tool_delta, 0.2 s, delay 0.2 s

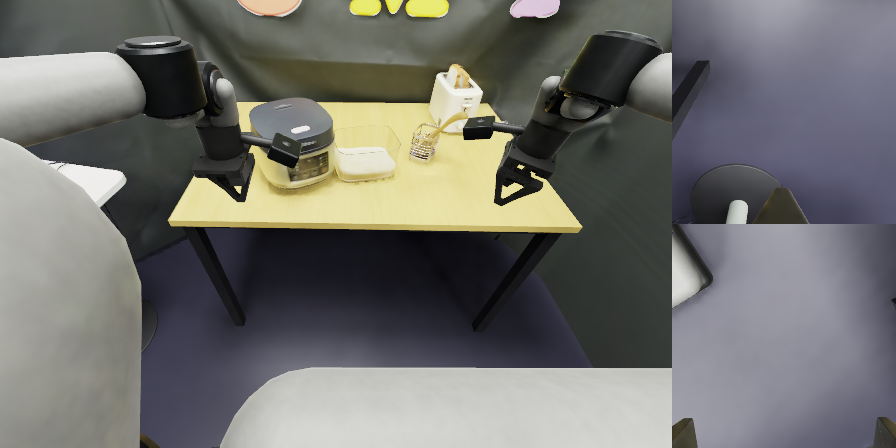R 299 343 415, -10 99 7, 50 -2 87, 57. L -161 328 381, 0 100 0, -3 0 -100, 0. Base. Camera 623, 0 72 69, 100 0 0

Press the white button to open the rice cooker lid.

R500500500500500500501 L500500500500500500500 B520498500
